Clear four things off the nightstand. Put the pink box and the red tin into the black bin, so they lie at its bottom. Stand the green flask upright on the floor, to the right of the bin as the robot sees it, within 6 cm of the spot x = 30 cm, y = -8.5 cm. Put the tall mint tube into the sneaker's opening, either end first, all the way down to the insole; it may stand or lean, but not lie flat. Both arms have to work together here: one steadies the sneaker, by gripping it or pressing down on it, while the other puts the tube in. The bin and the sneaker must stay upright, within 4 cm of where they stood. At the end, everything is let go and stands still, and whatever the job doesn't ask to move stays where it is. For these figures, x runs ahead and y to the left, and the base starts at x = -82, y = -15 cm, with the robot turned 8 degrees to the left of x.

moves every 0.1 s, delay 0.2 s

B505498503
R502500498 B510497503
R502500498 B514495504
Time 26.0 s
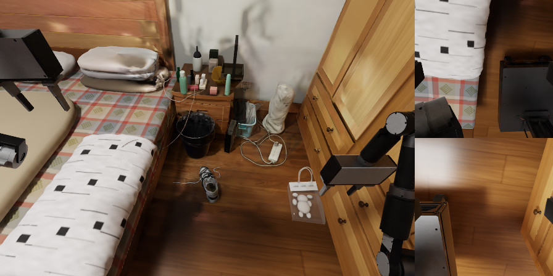C546 R604648327500600499600500500082e616643276 L405577346503600502600497498082e369580321 E500547

B517494504
B518493504
B519493504
B519493504
B519493505
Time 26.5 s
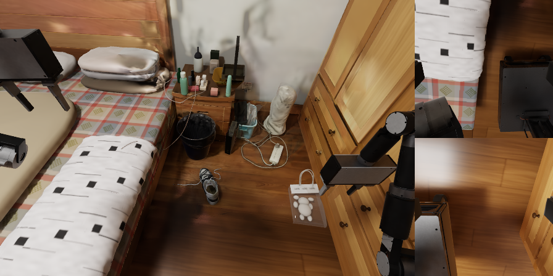C546 R604646328500600499600500500082e616642277 L405575347503600502600497498082e369578322 E500547

B519493505
B519493504
B519493504
B519493504
B519493504
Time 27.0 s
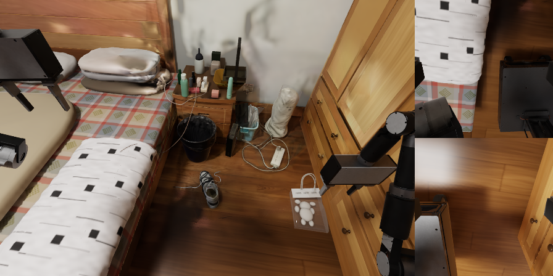C546 R606645328500600499600500501082e619640277 L407574346503600502600497499082e372577320 E500547

B518493505
B518493505
B518493504
B518493504
B519493504
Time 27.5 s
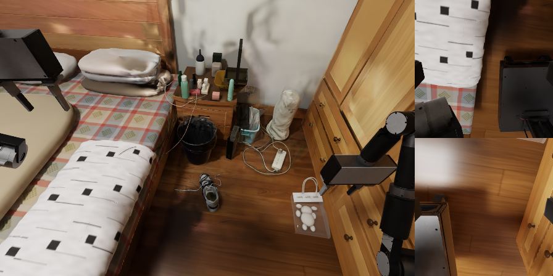C546 R604645329500600499600500501082e616641278 L405575346503600502600497499082e370577321 E500547

B519493504
B519493505
B519493505
B519493504
B519493504
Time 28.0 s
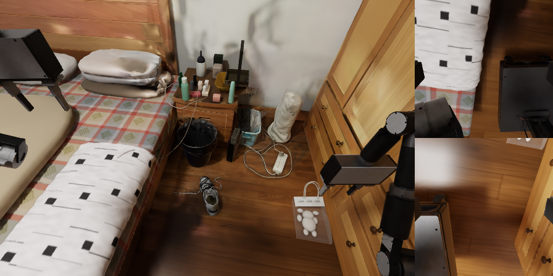C547 R601644328500600499600500501082e613639277 L401573346503600502600497498082e366576320 E500547

B519493504
B518493504
B518493505
B518493505
B518493505
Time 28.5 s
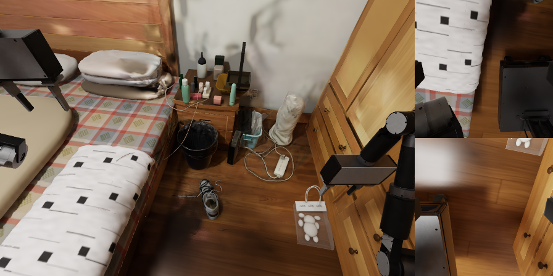C547 R603646326500600499600500502082e616641275 L403575341503600502600497500082e368578316 E500547

B519493504
B519493504
B519493504
B519493504
B519493505
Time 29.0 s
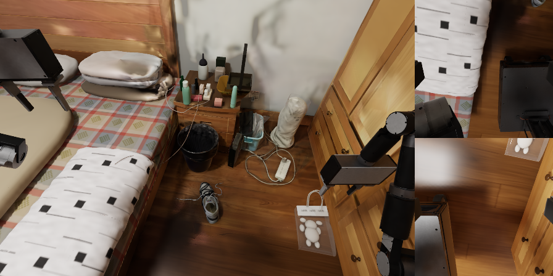C546 R600647332500600499600500501082e613643281 L401576350503600502600497499082e366579324 E500547

B519493505
B518493504
B518493504
B518493504
B519493504
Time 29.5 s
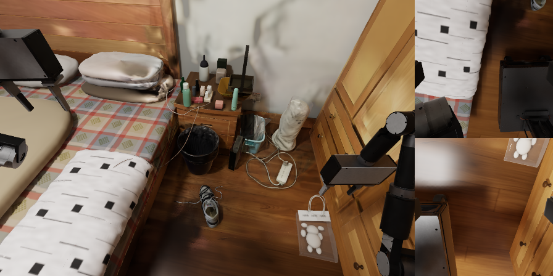C547 R604646328500600499600500500082e615641276 L404575346503600502600497498082e369578321 E500547

B519493504
B519493505
B519493505
B518493504
B518493505
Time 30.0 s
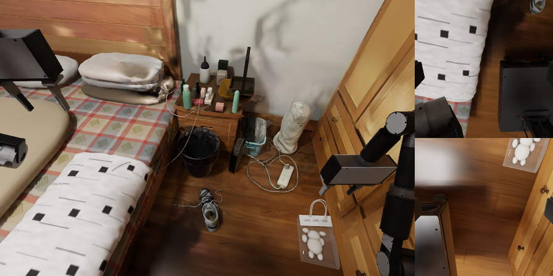C547 R605645330500600499600500501082e617640279 L405574347503600502600497499082e370577321 E500547

B518493504
B519493504
B519493504
B519493504
B519493505
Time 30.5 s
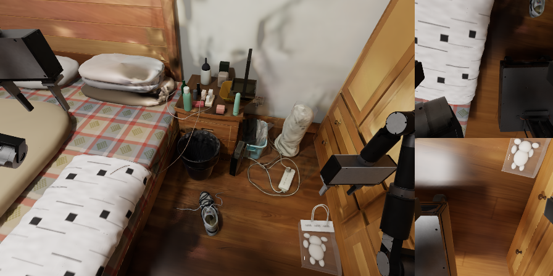C546 R604647330500600499600500502082e617642279 L404576346503600502600497500082e369579320 E500547

B519493505
B518493505
B518493505
B518493504
B518493504
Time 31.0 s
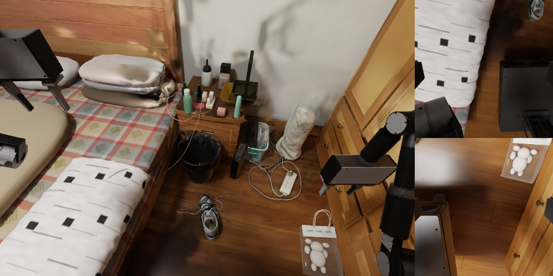C546 R604645330500600499600500501082e616640278 L405574347503600502600497499082e369577321 E500547

B519493504
B519493504
B519493504
B519493504
B519493505
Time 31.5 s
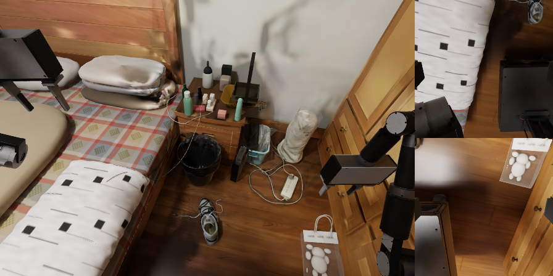C546 R604647329500600499600500501082e616642278 L404576347503600502600497498082e369579321 E500547

B519493505
B518493504
B518493504
B518493504
B518493505
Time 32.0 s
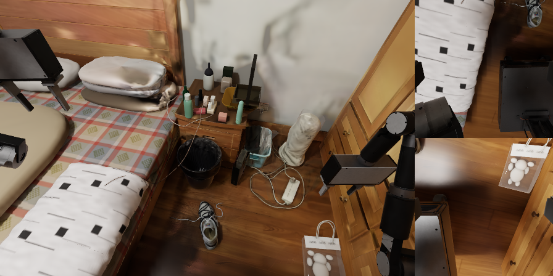C546 R603645332500600499600500501082e615640281 L403574349503600502600497499082e368577323 E500547

B519493505
B519493504
B519493504
B519493504
B518493504
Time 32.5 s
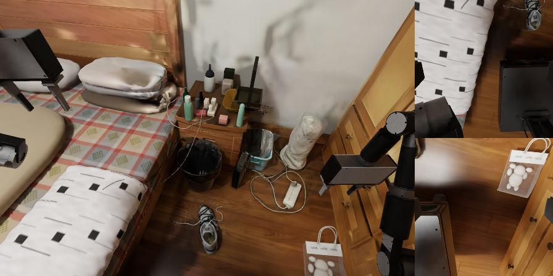C546 R601644327500600499600500500082e613639276 L402573346503600502600497498082e366576321 E500547

B518493505
B518493505
B518493504
B519493504
B519493504
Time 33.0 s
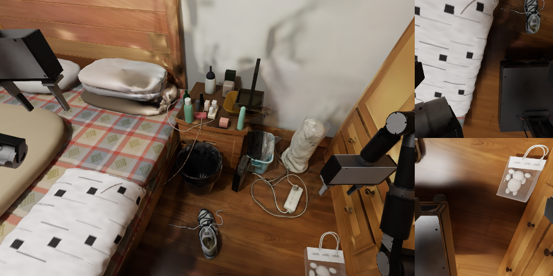C546 R604646328500600499600500501082e616641277 L405575346503600502600497498082e369578321 E500547

B519492504
B519492505
B518492505
B518493505
B518493504
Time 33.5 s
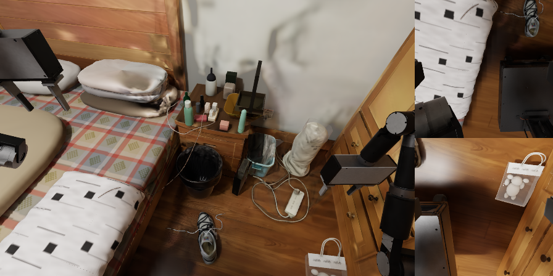C546 R604645329500600499600500501082e616640277 L405574346503600502600497498082e369577321 E500547

B519493504
B519493504
B519493504
B519493504
B518493504
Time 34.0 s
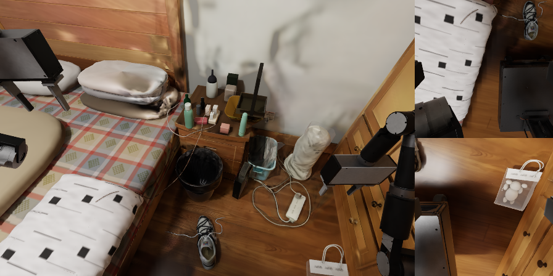C546 R599649328500600499600500501082e611644277 L400578346503600502600497499082e364581320 E500547

B518493505
B518493505
B518493504
B519493504
B519493504
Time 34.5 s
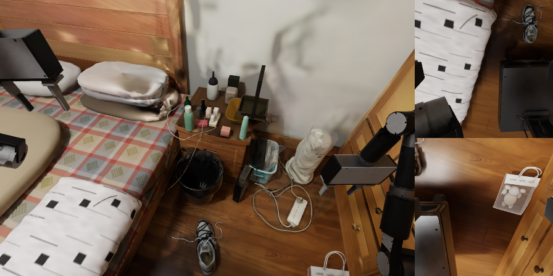C546 R603645331500600499600500501082e615641280 L403574347503600502600497499082e368577322 E500547

B514494503
B509496502
B505497501
hold
hold
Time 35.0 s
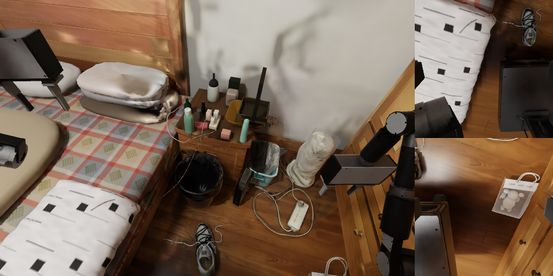C546 R607647331500600499600500501082e619642280 L407576348503600502600497499082e372579323 E500547

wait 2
R499501503e499500500
R497503511502500501500e497500502
R494504522504499501500e495499504
R491506531505498502500e493498506
R488508541507498502500e491497508
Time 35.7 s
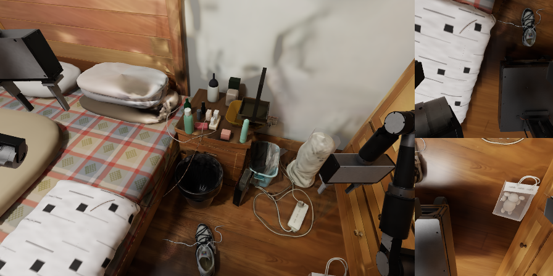C546 R607648334500600501600500501082e618642280 L407576348503600502600497499082e372579322 E500547

R485510548508498502500e489497509
R482510554509498503500e487496511
R479510559510497503500e485495512
R476511562511497502500e484495513
R473511564512497502500e483494513
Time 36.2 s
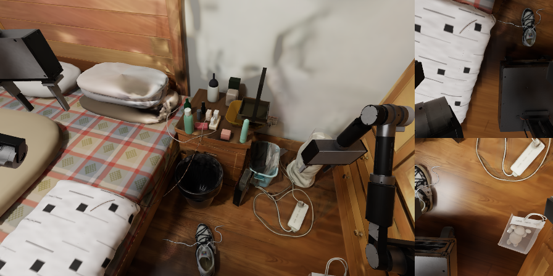C546 R599653359495599516600504505082e613641285 L407576348503600502600497499082e372579322 E500547

R471511565512497502500e483493513
R469510564512497502500e482492513
R467509562513497502500e482492513
R466508559513497501500e482492512
R466507555512497501500e482491513
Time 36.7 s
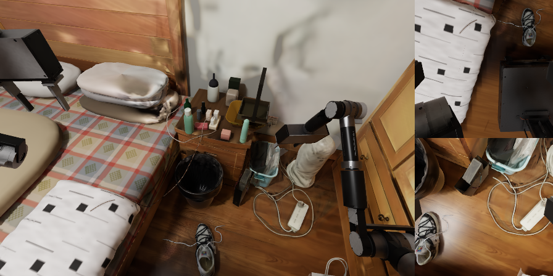C546 R584658395490592539599506511082e604637291 L407576348503600502600497499082e372579322 E500547

R466505551512497501500e483490512
R467504545511497500500e484491511
R468502541511497500500e485491510
R471501535510497500500e486492509
R474501529508497499500e488492508
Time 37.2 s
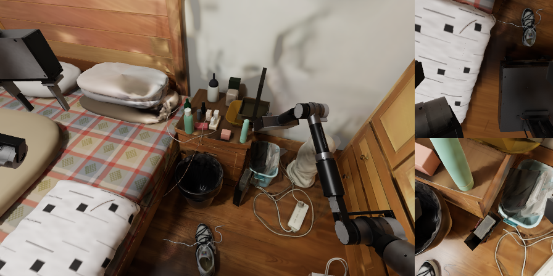C546 R567661423486580559598504518082e596633297 L407576348503600502600497499082e372579322 E500547

R477500524507498500500e489493507
R481500519506499500500e492495504
R487501512504499499500e494497503
R492500507503499500500e497498501
R497500502e499500500
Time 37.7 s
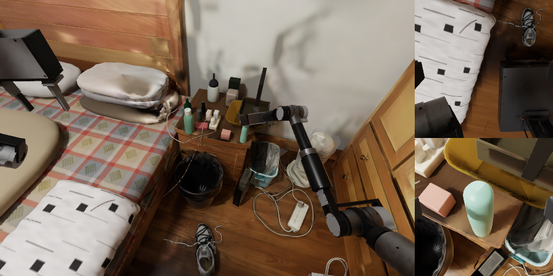C546 R555661436484571569598500522082e590629300 L407576348503600502600497499082e372579322 E500547

hold
hold
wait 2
R499507504e499497503
R498524513e498492508
R498536516499500499500e496489511
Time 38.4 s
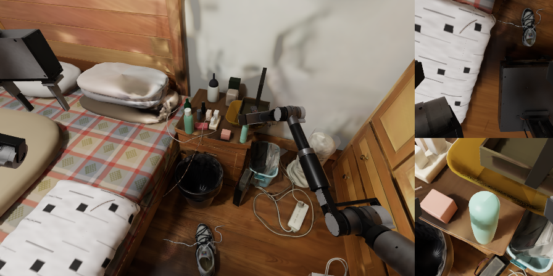C546 R554661438484569570598500522082e589629301 L407576348503600502600497499082e372579322 E500547

R499530511e496490509
R499512505e498495504
R500503500
hold
hold
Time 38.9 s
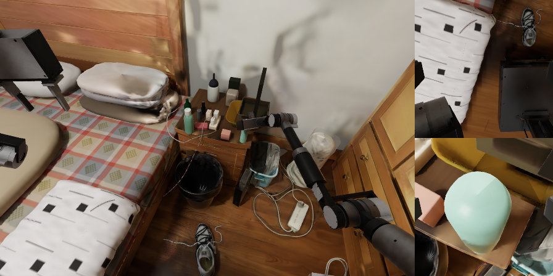C546 R553673443485570570598499522082e588626304 L407576348503600502600497499082e372579322 E500547

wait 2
R499500500500500500495
R499500500500500500495
R500500500500500500491
R501500500500500500491
R500500500500500500491
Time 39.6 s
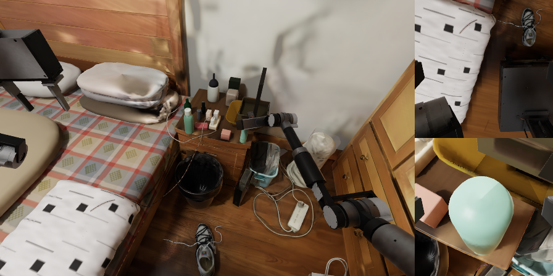C546 R553673443485570570598499522076e588626304 L407576348503600502600497499082e372579322 E500547

R500501500500500500491
R500500500500500500491
R500500500500500500491
R500500500500500500491
R500500500500500500491
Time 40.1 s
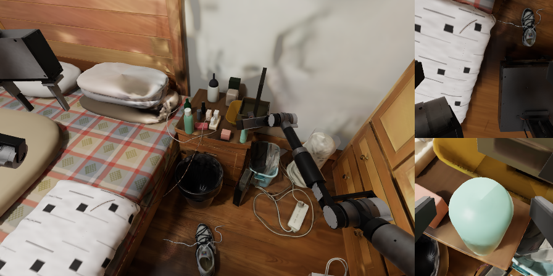C546 R553673443485570570598499522060e588626304 L407576348503600502600497499082e372579322 E500547

R500500500500500500491
R500500500500500500491
R500500500500500500491
R500500500500500500491
R500500500500500500491
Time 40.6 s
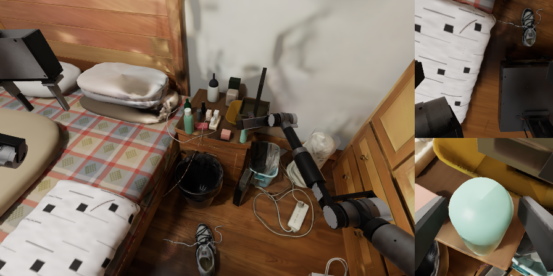C546 R553673443485570570598499522044e588626304 L407576348503600502600497499082e372579322 E500547

R500500500500500500491
R500500500500500500491
R500500500500500500491
R500500500500500500491
R500500500500500500491
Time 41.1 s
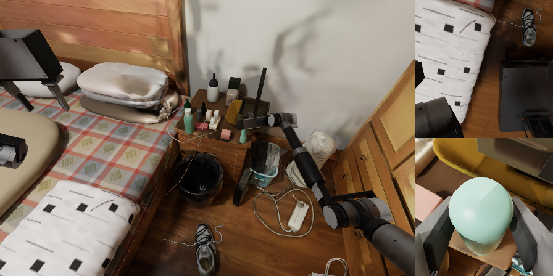C546 R553673443485570570598499522029e588626304 L407576348503600502600497499082e372579322 E500547

R500500500500500500495
R500500500500500500495
R499478501500499500495
R499455501500499500505
R501450492501495501500
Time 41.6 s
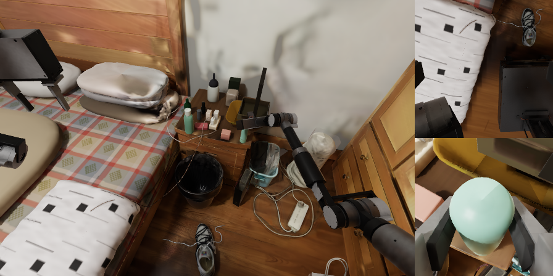C546 R553672442485571569597499522028e589626304 L407576348503600502600497499082e372579322 E500547

R503458482501490501500
R507467473500489500500
R507471468500489499500
R507471466501488500500
R508473465500488500500
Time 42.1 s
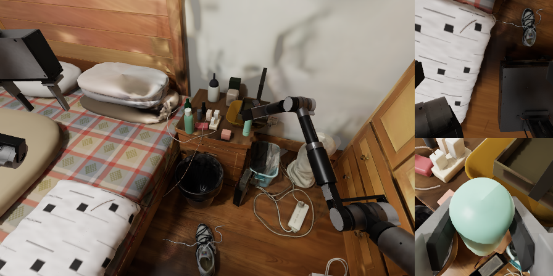C546 R553650433474570566593500537028e594628302 L407576348503600502600497499082e372579322 E500547

R509473465500489500500
R508473464501489500500
R508474463501489500500
R508475463500489500500
R505485480500494500500
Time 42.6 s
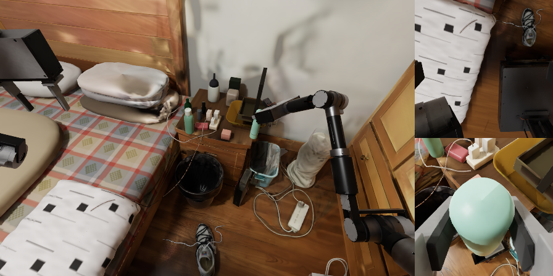C546 R556635414459570559582500557028e603632298 L407576348503600502600497499082e372579322 E500547

R503496497
hold
hold
hold
L503502501e501501500
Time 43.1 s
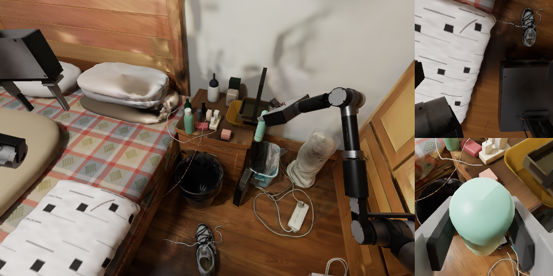C546 R558631406455570555578500563028e607633297 L407576348503600502600497499082e372580322 E500547

L510507504498501497500e503505500
L519515509496502493500e505510499
L528522513494502491500e508515499
L537529516493502489500e511519498
L544536519492503486500e514524497
L550543521491502484500e516528495
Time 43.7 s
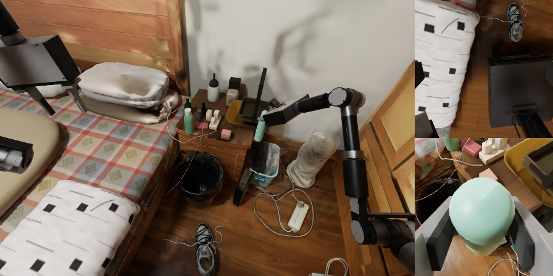C546 R558631407455570555578500563028e607633297 L417583353514599496599486497082e375584322 E500547

L554550523491501483500e518531494
L557557525491500483500e520533492
L558564525491498483500e521534489
L558571524492497484500e522536487
L557579521493495485500e523537484
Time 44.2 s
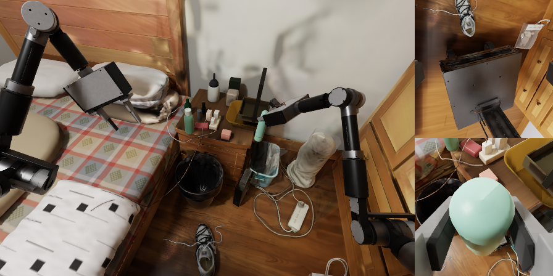C546 R558631407455570555578500563028e607633297 L446609366544588482589455499082e384599319 E500547

L555586517494494486500e524537481
L550593512495493488500e524537478
L546599505496492491500e524535476
L541603497497492493500e524533475
L537604489498492496500e524531473
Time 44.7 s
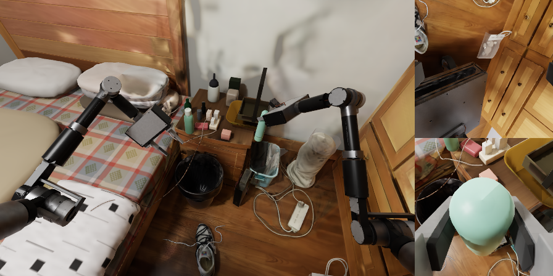C546 R558631407455570555578500563028e607633297 L474653378568571481574434513082e396618310 E500547

L532604480499493498500e523529473
L527600471500494499500e522526472
L521595464500495501500e520523473
L518588460500496503500e520519475
L514578458500497503500e518516477
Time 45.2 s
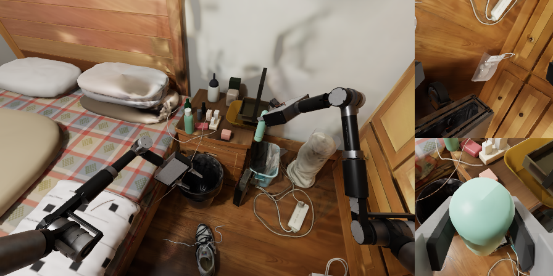C546 R558631407455570555578500563028e607633297 L491707371573567492567429523082e408632297 E500547

L511567458500498503500e516514479
L508555461501499503500e513511481
L507543467501500503500e510509484
L504531475e508506490
L503516485500500501500e504504493
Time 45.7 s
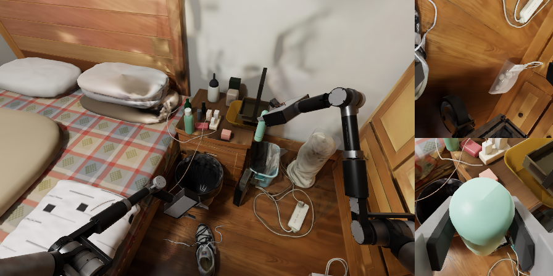C546 R558631407455570555578500563028e607633297 L497743352570572496570433524082e416640286 E500547

L501505494e500503496
L500501498
hold
hold
hold
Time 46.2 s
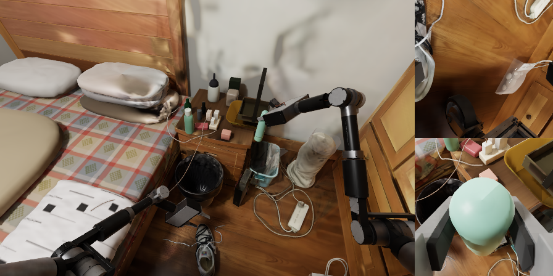C546 R558631407455570555578500563028e607633297 L499749346569573496571434524082e418641283 E500547

L501506500500500500460
L501512500500500500460
L500514500499499500460
L501512502500499500460
L502511502500500500473
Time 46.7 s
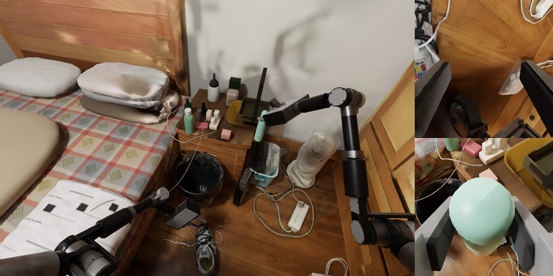C546 R558631407455570555578500563028e607633297 L498754345568573496572435524037e421639287 E500547

L501515500500500500490
L500515500
L500510500
R500497500 L501510500
R500496499 L501512501
